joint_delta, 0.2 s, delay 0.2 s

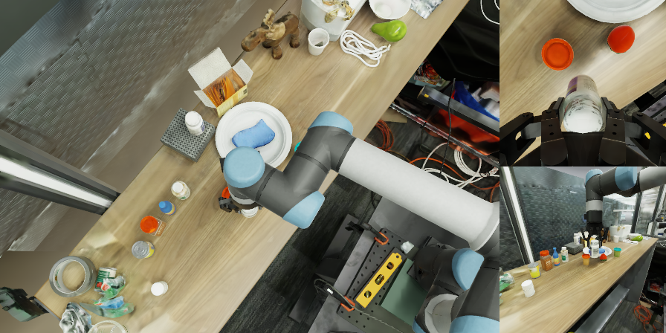R joints -173 -75 85 -94 -84 46, 546 225 135, -12 9 -99, -65 -76 1, 43. Camera 474 315 1146, 13 -17 -98, -79 -62 0

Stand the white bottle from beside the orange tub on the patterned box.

R497512478504502522460
